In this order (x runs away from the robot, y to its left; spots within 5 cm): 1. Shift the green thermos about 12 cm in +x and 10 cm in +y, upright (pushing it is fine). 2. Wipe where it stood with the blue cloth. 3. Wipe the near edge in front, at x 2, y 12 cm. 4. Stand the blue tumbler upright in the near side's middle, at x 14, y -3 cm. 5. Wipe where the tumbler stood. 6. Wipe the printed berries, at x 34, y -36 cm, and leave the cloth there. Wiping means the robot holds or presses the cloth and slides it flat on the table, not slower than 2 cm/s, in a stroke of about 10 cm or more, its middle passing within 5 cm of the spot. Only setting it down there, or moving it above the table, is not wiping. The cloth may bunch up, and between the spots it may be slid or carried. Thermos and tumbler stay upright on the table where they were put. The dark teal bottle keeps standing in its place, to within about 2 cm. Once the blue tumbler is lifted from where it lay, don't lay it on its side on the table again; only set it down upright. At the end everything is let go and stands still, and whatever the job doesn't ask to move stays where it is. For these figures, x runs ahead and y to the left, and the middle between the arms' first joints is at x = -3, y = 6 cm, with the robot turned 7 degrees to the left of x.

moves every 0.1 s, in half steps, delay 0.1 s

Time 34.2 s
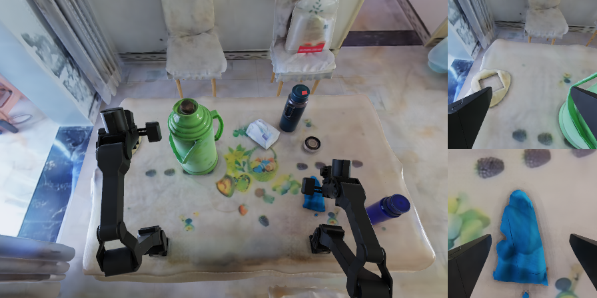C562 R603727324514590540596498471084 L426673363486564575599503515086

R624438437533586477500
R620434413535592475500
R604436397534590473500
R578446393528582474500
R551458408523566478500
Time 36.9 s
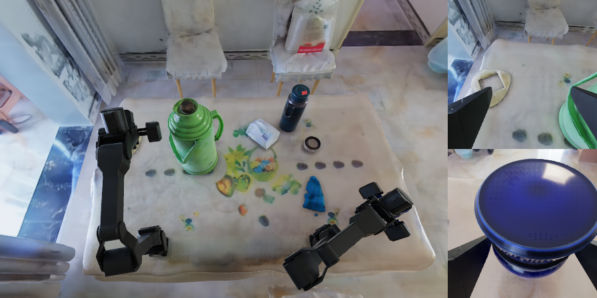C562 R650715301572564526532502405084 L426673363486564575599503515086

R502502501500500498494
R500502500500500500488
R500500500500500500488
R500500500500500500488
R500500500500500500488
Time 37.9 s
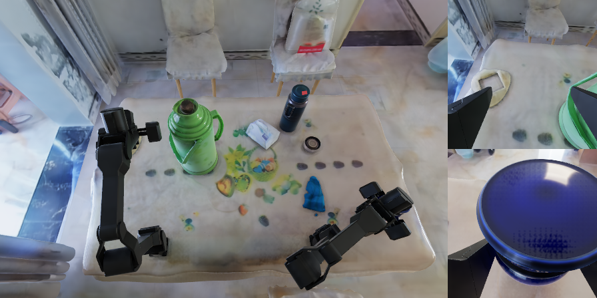C562 R650715301573564526533502405070 L426673363486564575599503515086

R500476498500500500504
R500466500
R500464502
R500466502
R500466500
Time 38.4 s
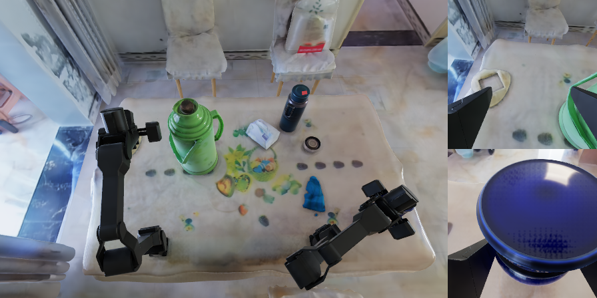C562 R650709301572564526533501406070 L426673363486564575599503515086

R502466500
R500466502
R500480502
R500492502
hold
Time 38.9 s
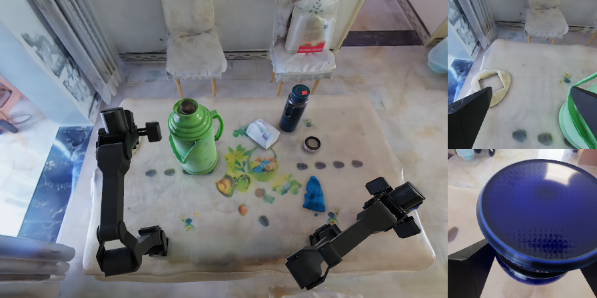C562 R650704301572564526532501405070 L426673363486564575599503515086

hold
hold
R497498505
R494498516500492500500
R485498531500482500500
R475498546500474500500
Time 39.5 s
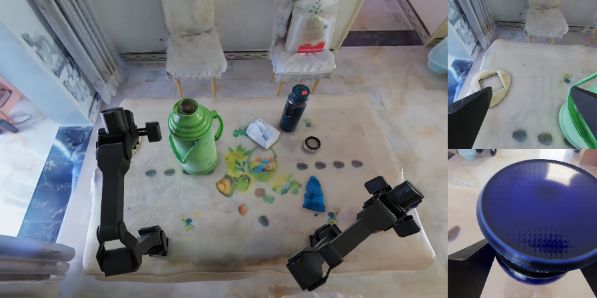C562 R649704304571564529537501407070 L426673363486564575599503515086

R464500561500466500500
R453500568500462500500
R439502576500454500500
R423500580500448500500
R411502579500442500500
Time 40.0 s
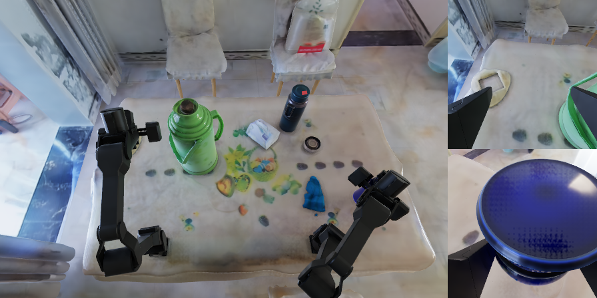C562 R636704321555565552568501426070 L426673363486564575599503515086

R398498576500440498500
R386500569500436498500
R374500557500432500500
R366502543500432500500
R359498530500430500500
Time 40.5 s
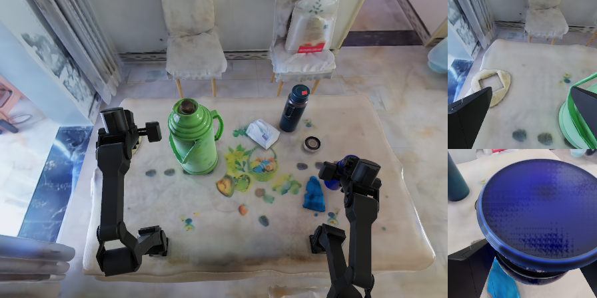C562 R606705337518565574597501475070 L426673363486564575599503515086

R357500514500432500500
R357498500502432500500
R360500485502432500500
R368500470502434500500
R377500457500436500500
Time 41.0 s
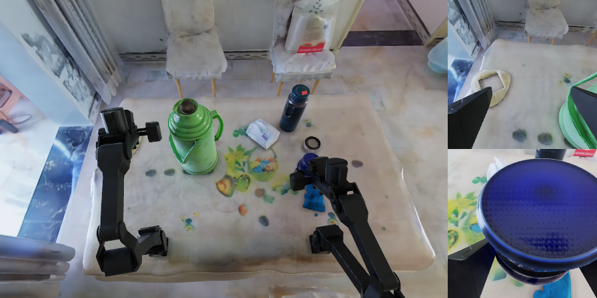C562 R572705336475565572594501533070 L426673363486564575599503515086

R390498450500440500500
R403498444500446502500
R415498441502450501500
R430498444502456500500
R441498449500462500500
